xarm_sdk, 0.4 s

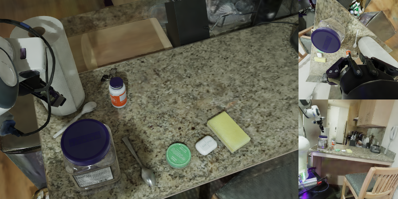R 429 378 221, 37 -9 -92, 25 97 1, 36. Camera 146 -3 784, 53 25 -81, 41 -91 -1
arm.set_servo_cartesian([428.6, 378.1, 220.7, 179.6, 22.5, 165.5])
arm.set_gripper_position(358)

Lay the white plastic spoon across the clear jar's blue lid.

arm.set_servo_cartesian([436.6, 404.5, 181.6, 179.8, 23.5, 165.2])
arm.set_gripper_position(353)
